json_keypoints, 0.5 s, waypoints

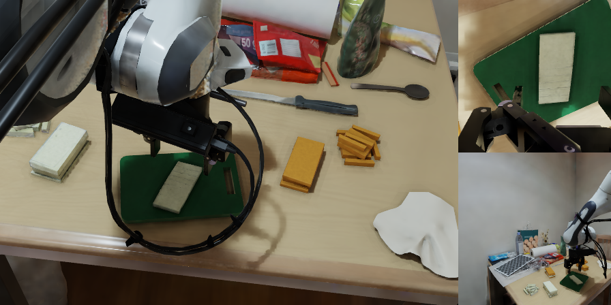R 589 -135 63, 0 0 -100, 28 96 0, 82. Camera 22 -199 743, 66 -1 -75, 7 -99 8
{"arm": {"points": [589.6, -135.4, 183.2, 574.8, -184.2, 63.1, 603.7, -86.0, 63.3]}}

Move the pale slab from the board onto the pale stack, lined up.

{"arm": {"points": [578.0, -132.5, 141.1, 562.8, -181.6, 21.2, 592.4, -83.7, 21.0]}}
